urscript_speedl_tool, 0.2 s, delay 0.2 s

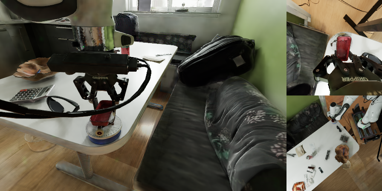R -102 243 331, 1 100 0, -100 1 4, 51. Camera 317, 2 51 86, 100 -3 0

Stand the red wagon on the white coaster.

speedl(in_tool([0.000, 0.000, 0.000, 0.00, 0.00, 0.00]), a=5)
rq_move(48)
